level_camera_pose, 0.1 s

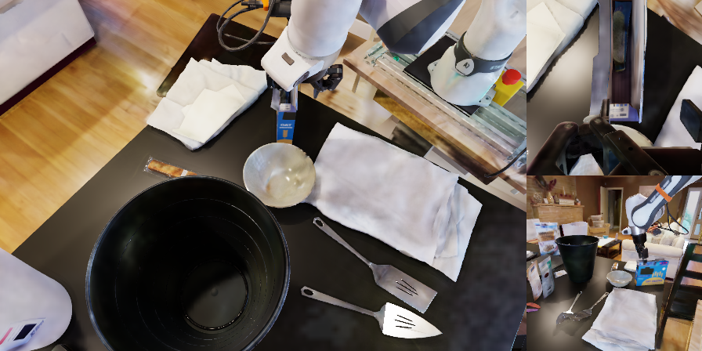R 73 551 481, -3 95 30, 100 3 -2, 69. Camera 737, 0 89 46, 100 0 0
R518638370497595530600503498069

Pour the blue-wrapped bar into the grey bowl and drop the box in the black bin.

R514638370500588547600502496088
